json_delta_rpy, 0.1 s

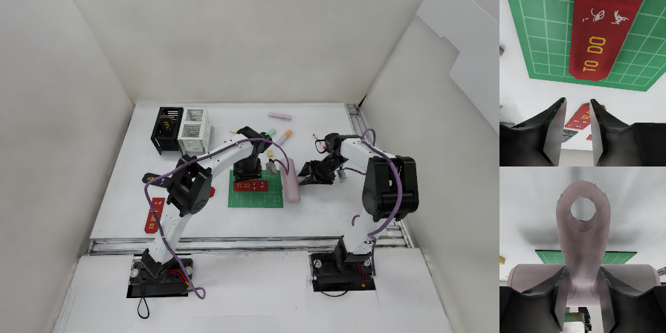R 306 -215 56, -2 34 -94, -100 -2 1, 29. L 326 45 57, 3 9 -100, -100 -9 -3, 25. Camera -110 19 852, 52 -3 -85, -4 -100 0

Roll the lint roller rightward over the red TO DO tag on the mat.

{"right": {"grip": 0.00}, "left": {"position": {"x": -1.4, "y": -2.5, "z": 0.4}, "rotation": {"roll": -0.8, "pitch": -1.6, "yaw": 8.8}, "grip": 0.27}}
